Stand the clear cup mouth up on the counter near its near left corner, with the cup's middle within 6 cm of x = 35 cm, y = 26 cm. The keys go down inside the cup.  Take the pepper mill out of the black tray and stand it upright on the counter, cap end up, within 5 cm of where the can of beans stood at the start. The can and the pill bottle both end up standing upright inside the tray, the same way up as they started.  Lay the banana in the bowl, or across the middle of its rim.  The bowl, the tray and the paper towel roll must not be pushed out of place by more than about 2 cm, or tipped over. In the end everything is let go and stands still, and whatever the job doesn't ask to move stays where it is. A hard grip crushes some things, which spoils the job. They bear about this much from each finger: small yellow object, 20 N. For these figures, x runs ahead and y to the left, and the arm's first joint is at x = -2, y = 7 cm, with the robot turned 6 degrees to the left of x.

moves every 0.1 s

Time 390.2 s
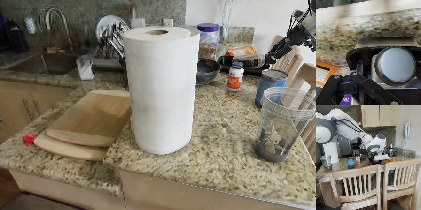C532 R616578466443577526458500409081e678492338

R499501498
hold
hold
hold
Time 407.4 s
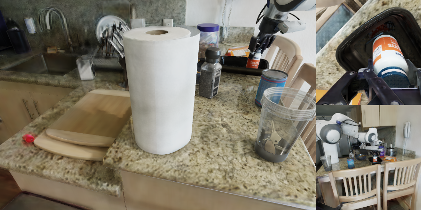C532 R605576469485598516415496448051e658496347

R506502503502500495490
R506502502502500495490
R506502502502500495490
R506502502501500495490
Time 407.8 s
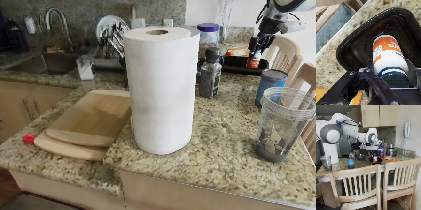C532 R605576469486598517415497447051e657496347

R506502501501501496490
R505502501500501497490
R505502500
R504501500
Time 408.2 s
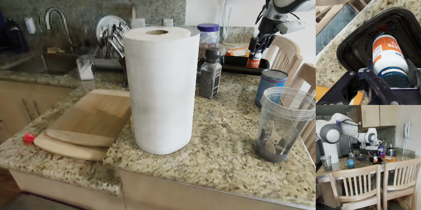C532 R606576470489598518415500447051e657496347

R503501499
R502501499
R501501498
R500501498
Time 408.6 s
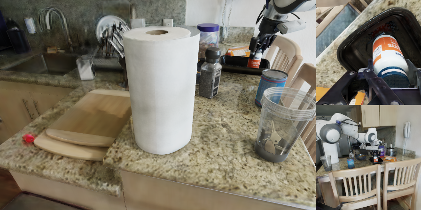C532 R607576470489598518415500447051e657496347

R500501498
R500501498499500500519
R500501498499500500519
R500501498499500500519
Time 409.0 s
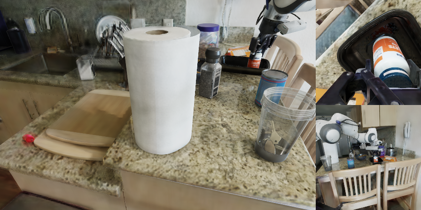C532 R607577470490598517415500448062e657496347

R498499500500500500513
R496497501
R496497502
R497497502
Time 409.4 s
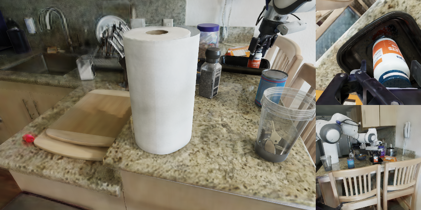C532 R607578469490598517415500448070e657496347

R498497502
R498497502
R499497502
R499497502
R499498502
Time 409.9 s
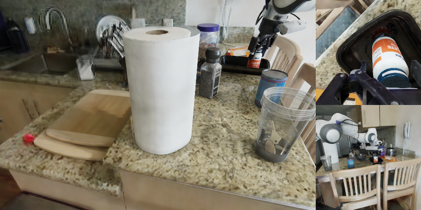C532 R607577469490598517415500448070e657496347

R500491500
R501484499
R502467495
R503451489
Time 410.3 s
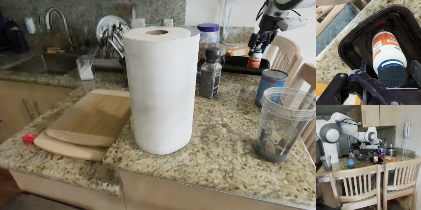C532 R606572470490598519415501448070e656495346

R500450470500498501500
R496456453500496502500
R492468429501493502500
R491478410501491501500
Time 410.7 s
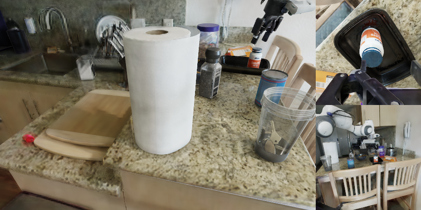C532 R602557461485597520417498445070e656486335

R492488399503490500519
R496495393504491499519
R501505392505492498517
R506512393506493497507
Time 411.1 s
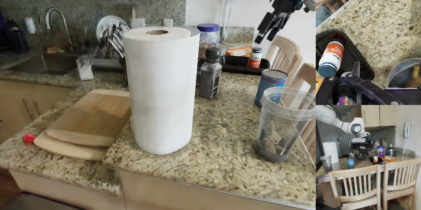C532 R593552433477596518425494435089e649474310

R509518397507494497500
R510520402508495497500
R511518416509496498500e473508395
R510516429509496499500e486512409
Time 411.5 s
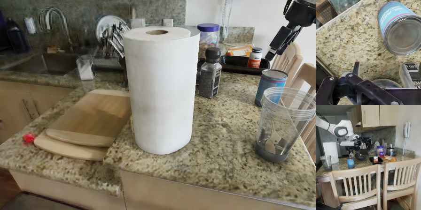C532 R590557405476595519430497429089e638472281

R511512449507497500500
R510510465506498501500
R511507482504499501500
R509505493503500502500
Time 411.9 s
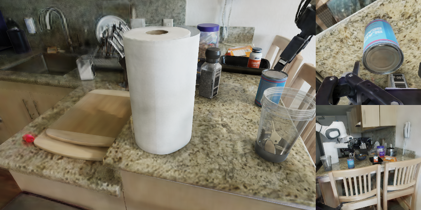C532 R591560394477595522431500428089e637474267

R508504499503500502500
R506503501502500502500
R505503501502500502500
R504502501
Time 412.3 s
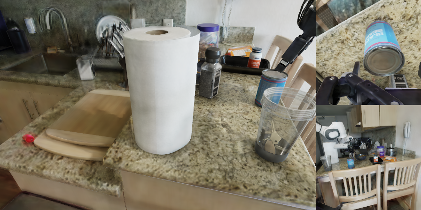C532 R592560394477595522431500428089e637474266

R504502500
R503501499
hold
hold
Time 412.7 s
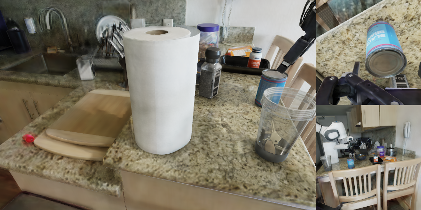C532 R593561394476594524431500428089e637475265

hold
hold
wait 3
R498507503
R496514506
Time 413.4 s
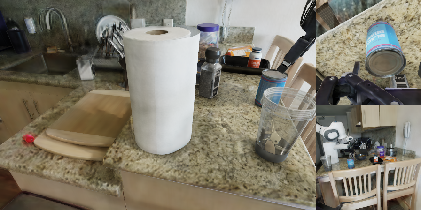C532 R593561394476594524431501428089e637475265

R492526509
R488536511
R488536511
R489531510
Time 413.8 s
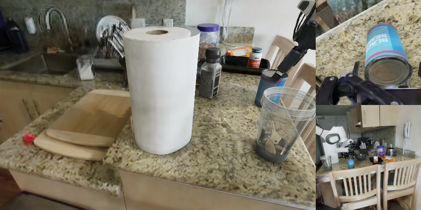C532 R591569395476594525431502427089e637473269

R492520509
R495510507
R496504506
R497501505
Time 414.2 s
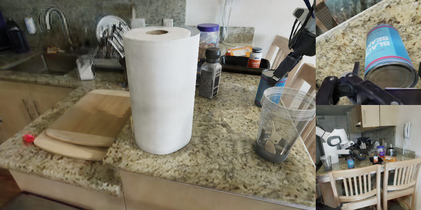C532 R590572396476594524431501428089e638473273

R496501505
R496501504
R496500504
R497500504
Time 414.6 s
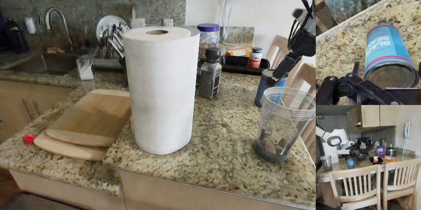C532 R590573396476594524431501427089e637473274

R498499503
R499500502
hold
hold
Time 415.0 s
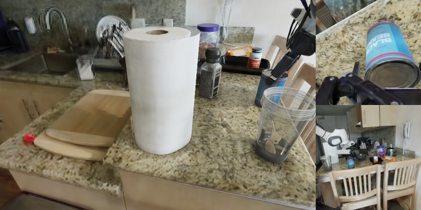C532 R589573397475594524431500428089e637472275

hold
hold
hold
R501500499500499500460
R501499499500499500460
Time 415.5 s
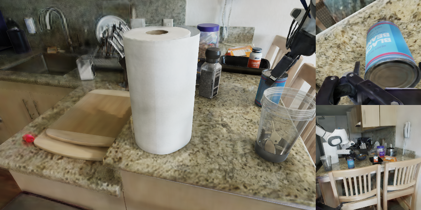C532 R589573397475594524431500428082e637472275

R501500499500499500460
R501500499500499500460
R501500499500499500460
R501500499500499500460
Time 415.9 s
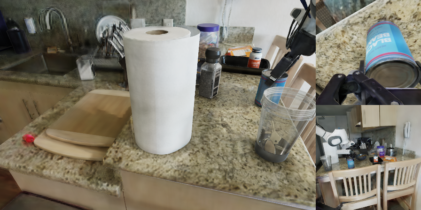C532 R589573397475594524431500428075e637472275

R501500499500499500460
hold
hold
hold
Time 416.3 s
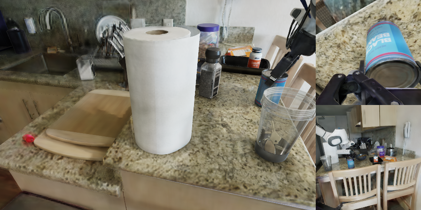C532 R589573397475594524431500427075e637472275

hold
R501492499
R500485499
R498469507
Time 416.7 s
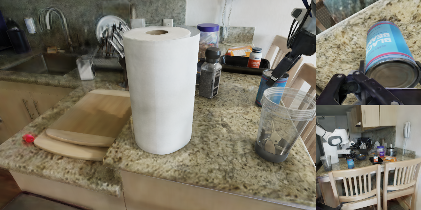C532 R590572397475594522432499427075e638472275

R494454516
R487450542
R481452564
R477462583
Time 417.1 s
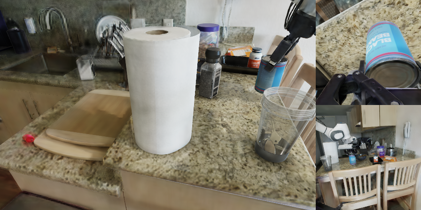C532 R588561406478594525433503426075e639472281

R473472594499502503490
R473478602498502505490
R473480606497502506490
R476483609497502507490
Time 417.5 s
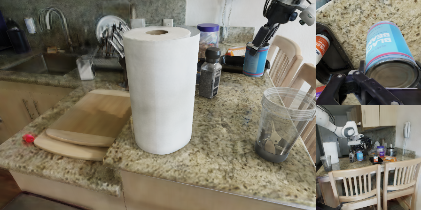C532 R585557431481595525433506426075e646474308

R478484609497503508490
R483487608498503508490
R487489605498503507490
R496488592498502506490
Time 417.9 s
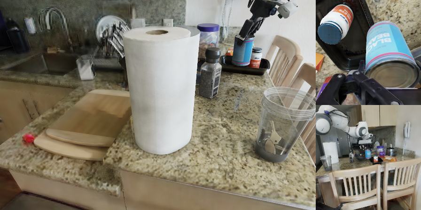C532 R584557459479595523433503426075e653487336

R502486581499503505490
R507487560500502505490
R509490542501501504490
R505506525501501503490
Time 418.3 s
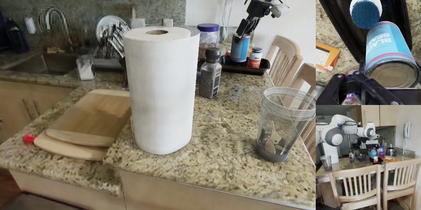C532 R589560476477595522431500427075e651501350

R500520515502501503490
R495525509502500502490
R492525508503500502490
R492516506504500502490
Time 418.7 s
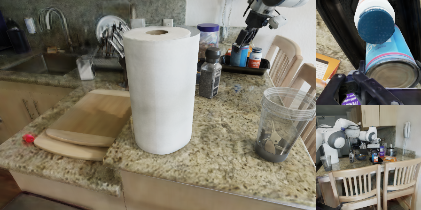C532 R590571477477595520431499427075e652504353

R492507506504500502490
R494502503503500502490
R495502502
R495502501e497496497
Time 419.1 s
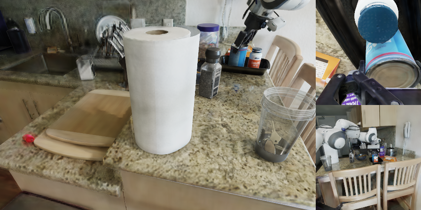C532 R589572478476595522432499427075e652505354

R495502501e497496497
R496502500
R496501500
R496501500
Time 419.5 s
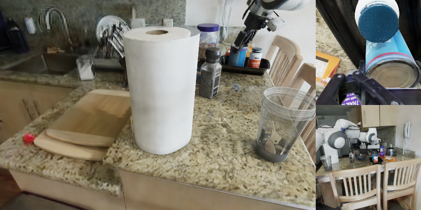C532 R589572479476595522432500427075e651505353

R496501500
R496501500
R498501500501500501490
R500501500500500500490
R500501500500500500514
R500501500500500500514
R500501500500500500514
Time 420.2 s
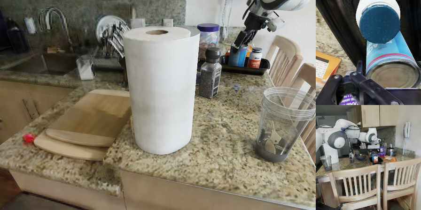C532 R590573479477595522432501427085e651505353

R499500500500500501508
R496497499
R495496499
R496496500
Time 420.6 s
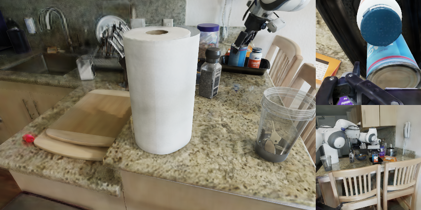C532 R589573479477595521432500427089e651505354

R497496500
R498496501
R499497501
R500497500
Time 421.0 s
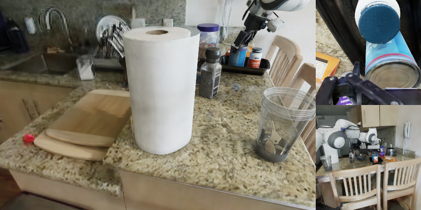C532 R589573479476595522432500427089e651504353

R501490499
R503483498
R506463493
R509446488
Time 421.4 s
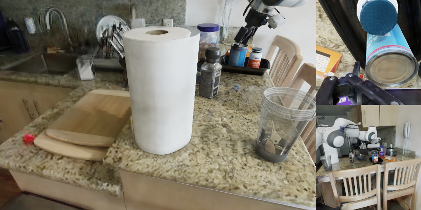C532 R589567479475594524431500427089e651502352

R512439481
R513438475
R512454477
R510470480497500499500
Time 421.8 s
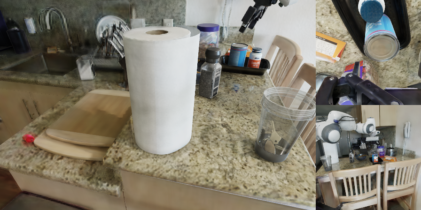C532 R591548474475594525431501427089e652496347

R507488486497500499500
R505501491497499499500
R504507493497499499500
R504507494497499499500
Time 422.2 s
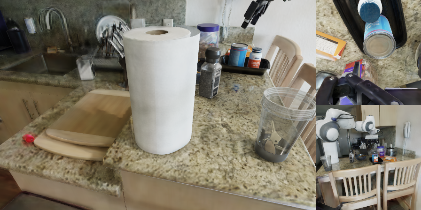C532 R592545473476594524431501427089e652494345

R504506494
R504506495
R503505496
R502503498
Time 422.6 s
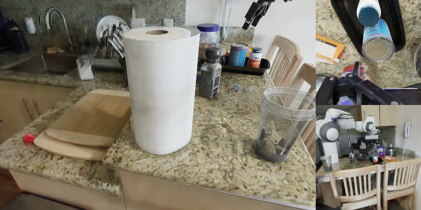C532 R593546472476595522432500427089e652494345

R501502499
hold
hold
hold
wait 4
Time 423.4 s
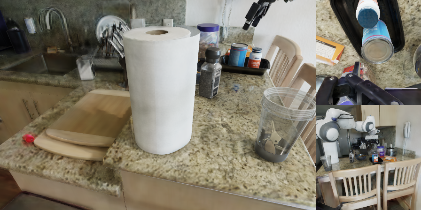C532 R593546471476595522432500427089e652494345

hold
hold
hold
hold
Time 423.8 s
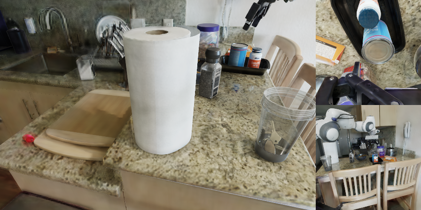C532 R593546471476595522432500427089e652494345

hold
hold
hold
hold
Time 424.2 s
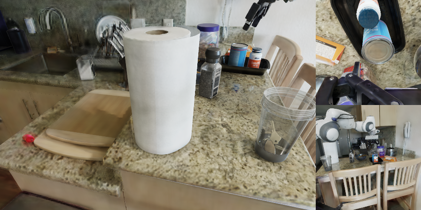C532 R593547471476595522432500427089e652494345

done
